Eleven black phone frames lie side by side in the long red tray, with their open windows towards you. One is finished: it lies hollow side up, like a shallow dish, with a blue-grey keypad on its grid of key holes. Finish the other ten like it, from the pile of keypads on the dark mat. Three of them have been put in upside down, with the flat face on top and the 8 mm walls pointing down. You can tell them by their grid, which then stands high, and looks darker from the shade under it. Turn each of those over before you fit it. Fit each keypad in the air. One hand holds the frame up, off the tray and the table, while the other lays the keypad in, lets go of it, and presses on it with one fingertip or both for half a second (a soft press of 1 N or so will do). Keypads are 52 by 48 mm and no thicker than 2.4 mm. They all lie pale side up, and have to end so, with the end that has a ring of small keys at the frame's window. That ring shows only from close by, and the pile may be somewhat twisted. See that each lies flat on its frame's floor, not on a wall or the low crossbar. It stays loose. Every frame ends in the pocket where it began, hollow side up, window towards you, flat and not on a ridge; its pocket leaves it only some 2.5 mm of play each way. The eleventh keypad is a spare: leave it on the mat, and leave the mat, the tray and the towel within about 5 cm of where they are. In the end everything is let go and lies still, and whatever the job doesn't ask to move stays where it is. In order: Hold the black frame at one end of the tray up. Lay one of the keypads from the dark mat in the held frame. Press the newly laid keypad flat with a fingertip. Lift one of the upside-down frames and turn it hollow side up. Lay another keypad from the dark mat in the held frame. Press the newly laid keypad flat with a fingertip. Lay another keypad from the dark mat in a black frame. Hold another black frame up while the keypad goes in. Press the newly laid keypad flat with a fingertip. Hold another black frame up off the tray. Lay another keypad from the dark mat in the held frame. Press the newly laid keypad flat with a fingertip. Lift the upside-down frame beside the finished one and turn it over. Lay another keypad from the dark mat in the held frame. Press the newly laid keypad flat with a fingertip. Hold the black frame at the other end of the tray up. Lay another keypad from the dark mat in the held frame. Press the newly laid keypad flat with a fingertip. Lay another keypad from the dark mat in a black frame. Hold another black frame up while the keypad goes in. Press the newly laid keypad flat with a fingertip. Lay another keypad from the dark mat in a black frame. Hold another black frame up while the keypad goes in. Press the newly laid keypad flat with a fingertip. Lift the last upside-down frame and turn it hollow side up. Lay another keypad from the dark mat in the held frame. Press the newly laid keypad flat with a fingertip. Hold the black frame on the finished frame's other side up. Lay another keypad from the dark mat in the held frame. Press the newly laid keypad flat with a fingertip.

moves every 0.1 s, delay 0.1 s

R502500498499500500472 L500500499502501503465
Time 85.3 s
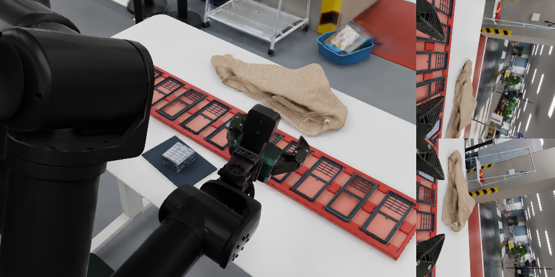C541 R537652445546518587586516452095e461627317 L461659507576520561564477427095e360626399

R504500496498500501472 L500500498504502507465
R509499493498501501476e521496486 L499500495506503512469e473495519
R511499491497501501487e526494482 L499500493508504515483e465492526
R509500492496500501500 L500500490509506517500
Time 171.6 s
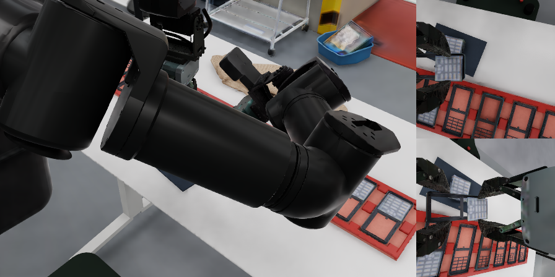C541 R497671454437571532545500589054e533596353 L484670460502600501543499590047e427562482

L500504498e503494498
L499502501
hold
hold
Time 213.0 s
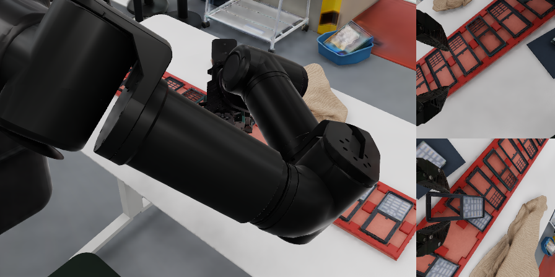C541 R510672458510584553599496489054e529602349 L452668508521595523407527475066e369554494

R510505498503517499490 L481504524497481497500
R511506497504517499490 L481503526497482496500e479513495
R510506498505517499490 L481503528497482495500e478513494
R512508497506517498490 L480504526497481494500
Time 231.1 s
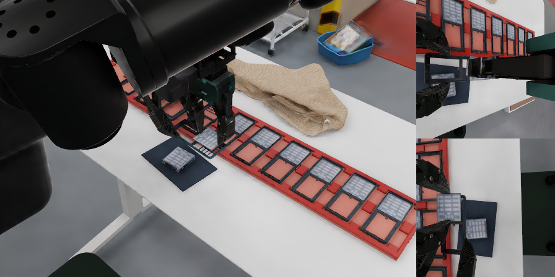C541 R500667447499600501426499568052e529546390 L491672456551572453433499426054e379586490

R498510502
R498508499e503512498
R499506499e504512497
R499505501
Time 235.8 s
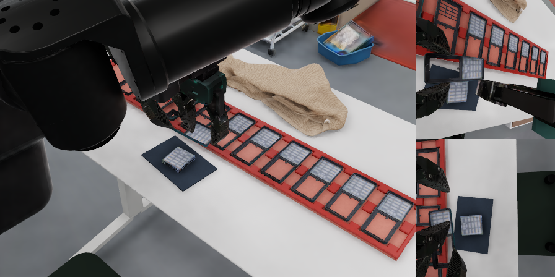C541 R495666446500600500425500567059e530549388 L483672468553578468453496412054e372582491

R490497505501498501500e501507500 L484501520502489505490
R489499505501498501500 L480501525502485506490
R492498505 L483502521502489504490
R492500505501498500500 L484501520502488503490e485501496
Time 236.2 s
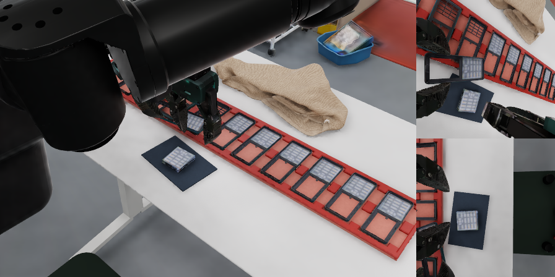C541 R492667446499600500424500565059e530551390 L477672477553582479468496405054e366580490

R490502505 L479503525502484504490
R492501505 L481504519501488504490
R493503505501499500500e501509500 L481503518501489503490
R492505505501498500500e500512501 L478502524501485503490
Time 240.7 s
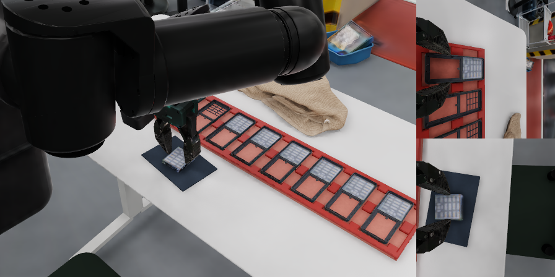C541 R482683448500600501420500561047e527572391 L434681535546571553576500435054e341579478

L501508499
L502504499
Re501505496
R500500500500500500506e501505496
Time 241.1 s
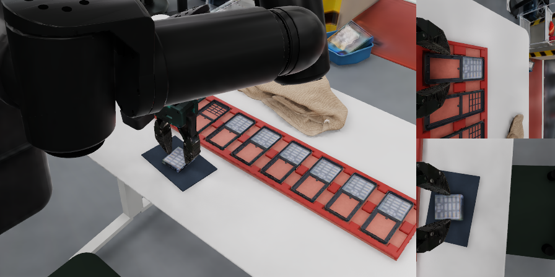C541 R482683448500600501420500560047e527573391 L434683534545571554576500436054e341580479

L501501500500500500514
L501500500500500500514
L500497500500500500512
L500494500500500500505
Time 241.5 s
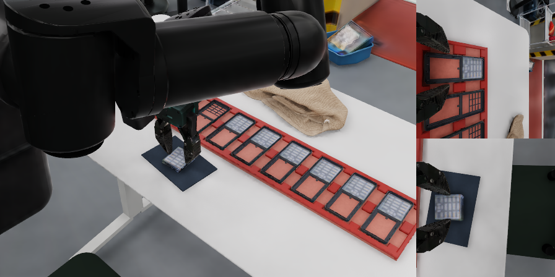C541 R482683448500600501420500561047e528573390 L434683534545571554576500435065e341580479

L500487501
L501480502
L511481496
Re501506496 L519486488
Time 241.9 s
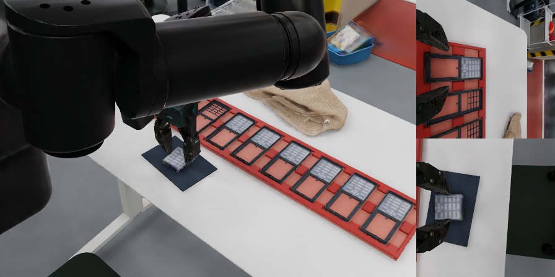C541 R482683448500600500420500561047e528574390 L434678533544571554577501436066e341579479

Re501506496 L528494479
L527499479
L524502481
L518502486
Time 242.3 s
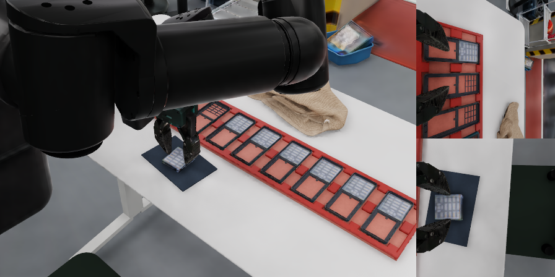C541 R482683448500600501420499560047e528575389 L444678526545571554577500436066e343582479

L512501491
L508503494
L507506496
L506507496
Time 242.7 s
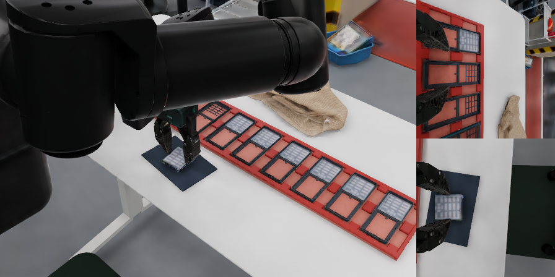C541 R482683448500600501420500561047e528575389 L448679523545571554576500436066e346585480

L504507496
Re501505496 L504506497
Re501506496 L503504498
L501504500
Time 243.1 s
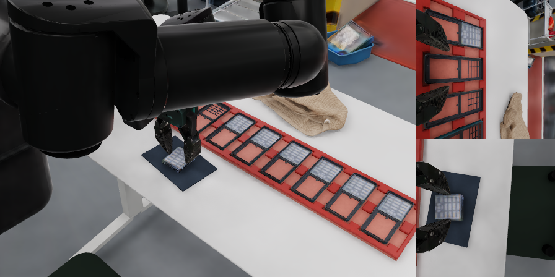C541 R482683448500600500420500561047e528576389 L449682521545571554576500435066e348587480

L500506501
L500506500
L500503500
hold
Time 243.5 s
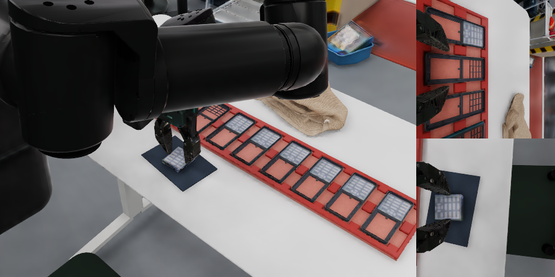C541 R482683448500600501420500561047e528576388 L449684521545571554577500436066e348588480

hold
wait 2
R500498500 L501500500499501500474
R500496500 L501500499499501500474
R501491500500498501500 L500498501500500500479
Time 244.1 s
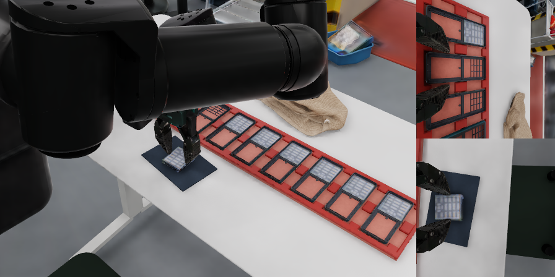C541 R482682448500600500420500560047e528576388 L449684521546571553576499435054e348588480

R502486501 L500498501500500500487
R505483503501495500500 L500492501500500500487
R505483502501490500500 L500486501500500500487
R508483503501489500500 L503482499500502501490
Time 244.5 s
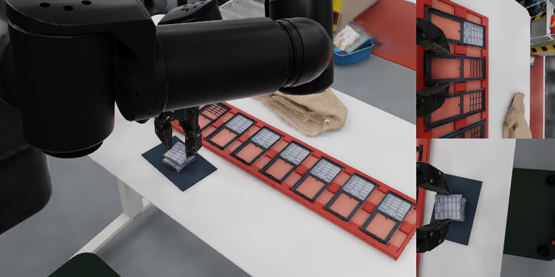C541 R483676447499600500415499553047e529573388 L449682521545572553576500435054e348587480

R509484504500490499500 L506482496500504502490
R510486504500490499500 L512484490498510505490
R508487504501490500500 L517487485497515508490
R509489504501490500500 L520486485498516508490
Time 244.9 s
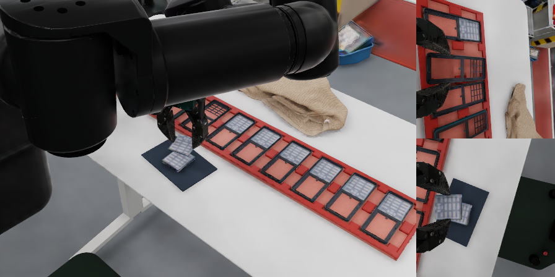C541 R486671448499600500408499539047e530568389 L452678516545577545567504426054e348583482

R509490503500490499500 L522487482497517507490
R509491504500490499500 L522489481497518506490
R507493503501489500500 L522490484497518506490
R509495503501490500500e499497502 L520492484497518506490
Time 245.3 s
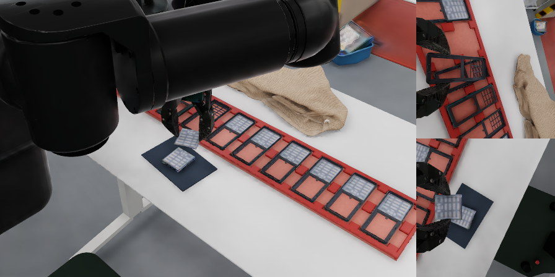C541 R489668449499600500403499524047e529564390 L459675507546584529545506411054e354582485

R508495502500490499500 L521491484498518505490
R507497503500490500500 L520493483498518504490
R506497504500489500500 L519494482497519503490
R508498504501490500500 L518496483497519503490
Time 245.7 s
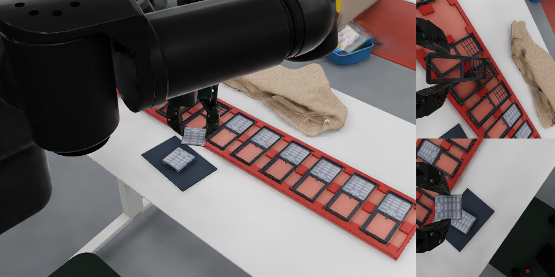C541 R492667449499600500400499509047e529563392 L467673499546588512519504402054e363582489

R507498504501490500500 L518496483497519502490e520504504
R508499503500490500500 L518497481497519501490e518504503
R507498504500489499500 L518498482496518500490
R507498503501489499500 L517500481496519500490
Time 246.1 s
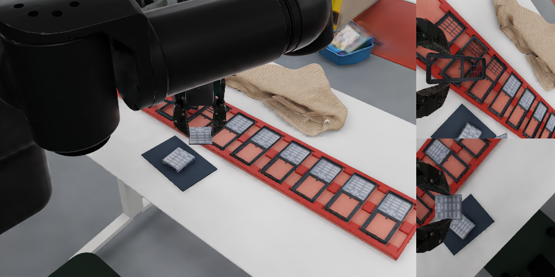C541 R496667449499600500400499494047e527562393 L475672491545589495491498400054e370583490

R506498503501490500500e499504501 L518499482497519499490
R507498503500490500500e499505501 L517499481497518498490
R505500503500490501500 L517499482497518498490
R505500503501489501500 L516500482497518497490
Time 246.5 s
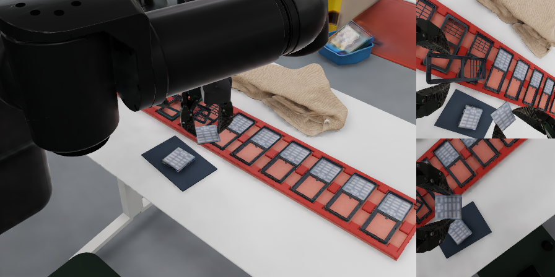C541 R499666450500600500402500478047e527563394 L482672483544587478465494407054e377582491

R505499502500489500500 L517499482496518496490
R505499501500490500500 L516500482496518495490
R505499503500490500500 L517500483496518494490
R506498502500489500500e499488502 L516501482496517494490
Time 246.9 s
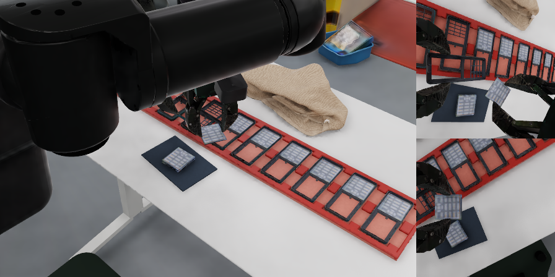C541 R502667450499600500407499464047e526562395 L489672474542582461440493420054e383583491

R505498502501490500500e499486502 L514501484497515494490
R505499501500493499500 L508501489498510496490
R504500499500495499500 L506502491497508497490e507511495
R504499501500495499500 L507501491497508496490e508511495
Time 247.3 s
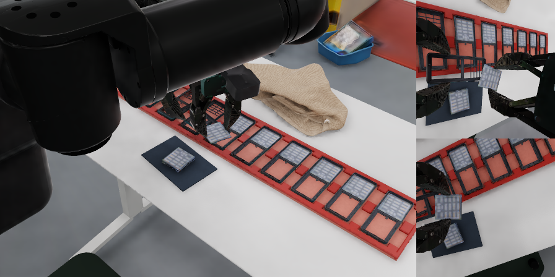C541 R503666451499600500411500454047e526559395 L494672469540577451427495432054e388586490

R503499500500495500500 L508501491497507496490
R503500501500495500500 L506501493498506497490
R502500500500496500500 L504501494499504498490
R502500500 L503501494499504498490
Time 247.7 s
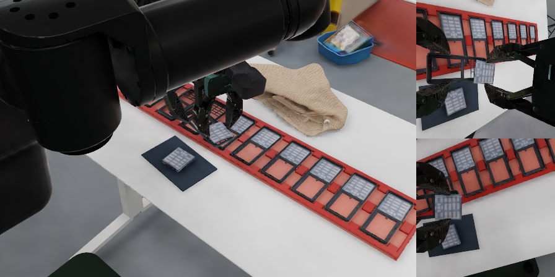C541 R504666451499600500414499448047e526558395 L497672466540574446421498439054e391589489

R501499500500497500500 L504501494498505498490
R502499500500496500500 L504501494498505498490
R503499501 L503501496499503498490
L501500498
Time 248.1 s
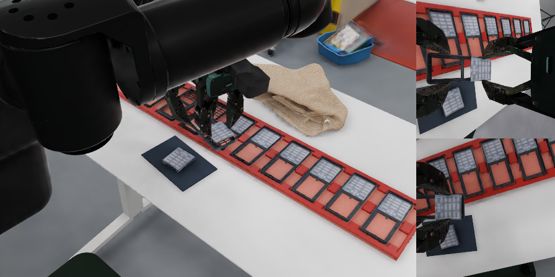C541 R505666451499600500417499445047e526557395 L498672463539571442417500444054e393590488

hold
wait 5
R499503500
R498506501
R498509500
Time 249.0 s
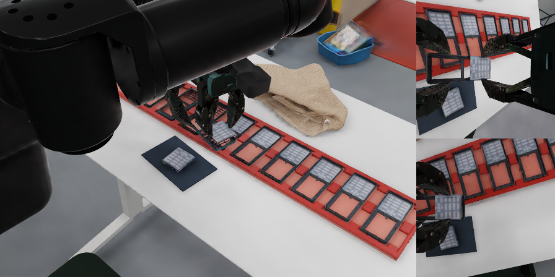C541 R505667452500600500417500445047e526557395 L498672463539571442417500444054e393591488

R498510500
R499507499
R499505499
R499504500
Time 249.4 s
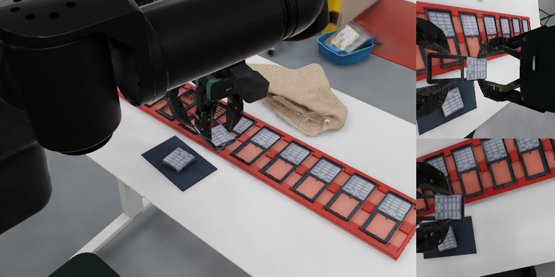C541 R505669452499600500417500445047e526559395 L498672463539571442417500444054e393591488

R499503499
R499502499
hold
hold
R499500499500499500514
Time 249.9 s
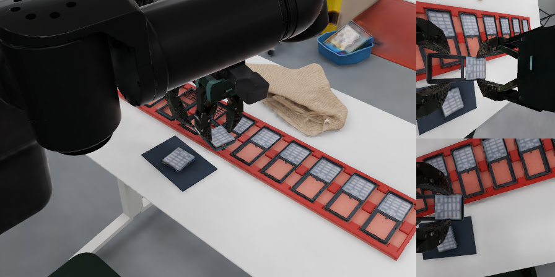C541 R505670452500600500417500445047e526559396 L498672463539571442417500444054e393591488

R499500500500499500508
R500498500500500500505
R501496501
R501496501500500500470
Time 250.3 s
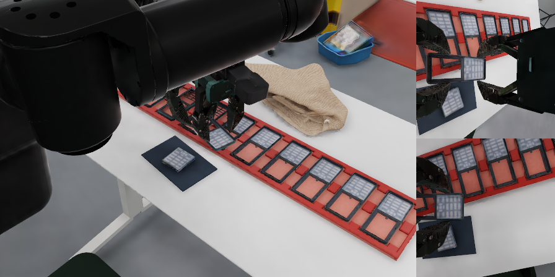C541 R505670452500600500417500444055e526559396 L498672463539571442417500444054e393591488

R500498501500500500470
R500501501500500500476
R500503501500500500490
R500504500
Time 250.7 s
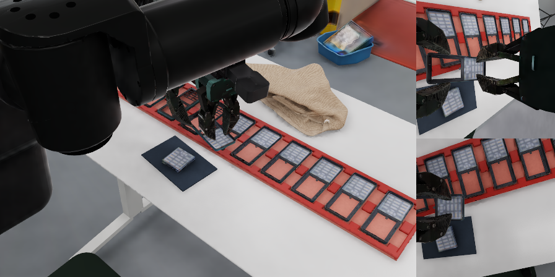C541 R505670452500600500417500445025e526559396 L498672463539571442417500444054e393591488

R499504499
R500502500
hold
hold
